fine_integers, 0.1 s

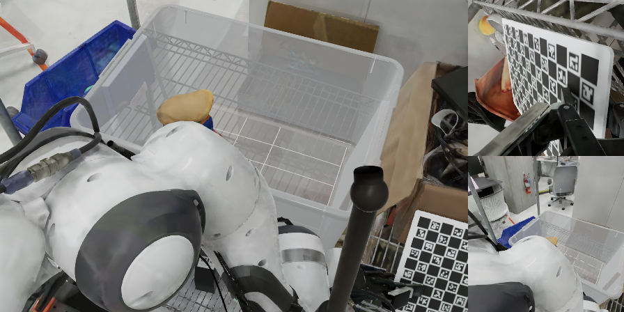R 606 -437 50, 49 -83 -27, 57 54 -63, 28. Camera 158 -296 907, 53 27 -80, 45 -89 0
60606,-43715,4983,3351,20023,-11756,2767

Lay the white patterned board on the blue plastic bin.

58892,-43280,6448,3650,19758,-12306,47
